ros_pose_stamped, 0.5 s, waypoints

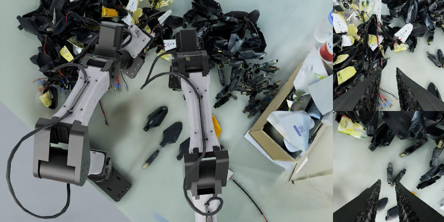R 362 173 60, 10 8 -99, 58 -81 -1, 33. L 327 332 92, 58 1 -81, 0 -100 -1, 33. Camera 77 6 1052, 18 15 -97, 65 -76 0
right_pose: {position: {x: 0.3616, y: 0.1728, z: 0.0600}, orientation: {x: -0.951, y: -0.304, z: -0.059, w: 0.023}}
right_gripper: {position: 0.0326}
left_pose: {position: {x: 0.3266, y: 0.3316, z: 0.0918}, orientation: {x: -0.952, y: 0.001, z: -0.305, w: 0.004}}
left_gripper: {position: 0.0329}

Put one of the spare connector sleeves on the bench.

right_pose: {position: {x: 0.3728, y: 0.1784, z: 0.0288}, orientation: {x: -0.950, y: -0.303, z: -0.063, w: 0.024}}
right_gripper: {position: 0.0323}
left_pose: {position: {x: 0.3268, y: 0.3318, z: 0.0920}, orientation: {x: -0.952, y: 0.001, z: -0.305, w: 0.004}}
left_gripper: {position: 0.0316}
